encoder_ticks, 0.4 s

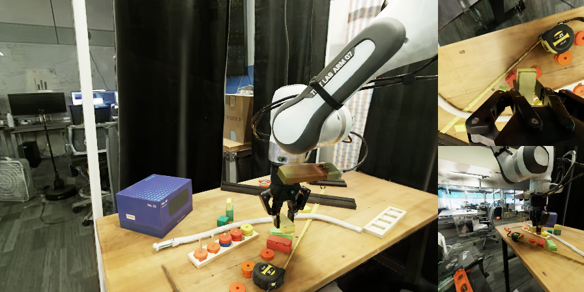R joints 6 -6 -11 -145 1 139 23, 451 -38 95, -2 2 -100, 48 88 1, 32. Camera 129 478 448, 72 -66 -24, -68 -73 -3
2111,1983,1924,403,2056,3630,2305,32

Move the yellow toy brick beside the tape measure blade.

2073,1932,1877,357,2014,3637,2150,0
